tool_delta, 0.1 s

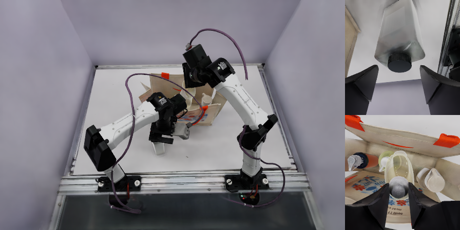R 77 650 538, -19 73 66, 97 4 23, 30. L -75 777 351, -1 100 -1, -15 -1 -99, 68. Camera 963, 0 87 50, 100 0 0

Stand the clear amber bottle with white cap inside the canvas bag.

R486515507487491510470 L500500500
